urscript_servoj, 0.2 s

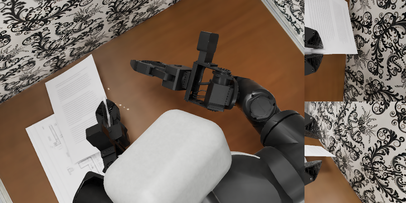R joints 24 -16 -6 -145 -91 38 -41, 397 -118 240, 78 40 -47, -11 -66 -75, 43. L joints 14 26 -39 -127 35 21 40, 379 18 119, 85 -25 -46, -17 -96 21, 9. Camera 105 20 1130, 20 -12 -97, -53 -85 0
servoj([0.4196, -0.2873, -0.0960, -2.5227, -1.5943, 0.6681, -0.7153]) # right
rq_move(137) # right
servoj([0.2441, 0.4488, -0.6831, -2.2139, 0.6148, 0.3642, 0.7043]) # left
rq_move(231) # left

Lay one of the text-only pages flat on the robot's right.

servoj([0.3233, -0.2455, 0.0146, -2.5383, -1.6327, 0.6741, -0.8840]) # right
rq_move(140) # right
servoj([0.2224, 0.4540, -0.5765, -2.3651, 0.8040, 0.4630, 0.7076]) # left
rq_move(255) # left
